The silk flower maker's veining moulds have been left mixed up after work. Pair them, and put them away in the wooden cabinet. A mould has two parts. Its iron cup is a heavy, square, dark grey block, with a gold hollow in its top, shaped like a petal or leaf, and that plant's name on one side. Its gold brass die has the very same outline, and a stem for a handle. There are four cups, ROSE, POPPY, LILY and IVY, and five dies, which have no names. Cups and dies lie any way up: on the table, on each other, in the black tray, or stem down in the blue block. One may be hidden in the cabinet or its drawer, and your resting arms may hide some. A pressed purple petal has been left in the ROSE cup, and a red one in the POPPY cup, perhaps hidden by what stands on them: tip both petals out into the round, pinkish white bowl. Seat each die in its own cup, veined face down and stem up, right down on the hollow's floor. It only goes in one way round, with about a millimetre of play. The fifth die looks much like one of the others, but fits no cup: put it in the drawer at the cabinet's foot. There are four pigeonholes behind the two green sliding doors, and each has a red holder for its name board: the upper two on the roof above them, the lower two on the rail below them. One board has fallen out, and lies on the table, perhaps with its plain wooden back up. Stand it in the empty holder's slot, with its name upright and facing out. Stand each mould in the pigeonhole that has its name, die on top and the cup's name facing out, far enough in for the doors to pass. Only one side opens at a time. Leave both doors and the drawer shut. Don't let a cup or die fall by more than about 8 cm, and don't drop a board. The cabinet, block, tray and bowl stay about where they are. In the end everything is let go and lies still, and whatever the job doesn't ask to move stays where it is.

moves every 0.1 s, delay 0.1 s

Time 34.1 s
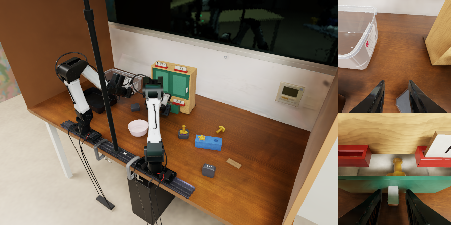C535 R496718575539556573589498454036 L436699595538554575589500455034

R510489520503499501500
R509489519
R509489518
R509489519503499500500
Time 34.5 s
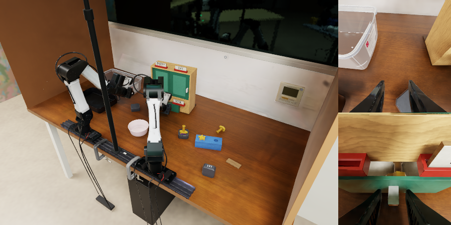C535 R497718577539556573589498454036 L436699595538554575589500455034

R509489518503499500500
R508489516
R507489513
R506489512
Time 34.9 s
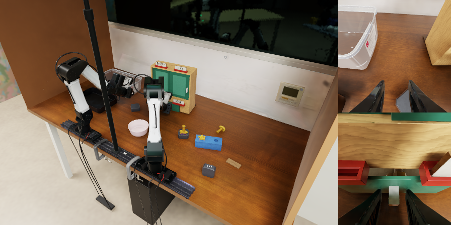C535 R498718579539555573589498454036 L436699595538554575589500455034

R506489512503499501500
R506489512503499501500
R506489512
R505490510
R503493506
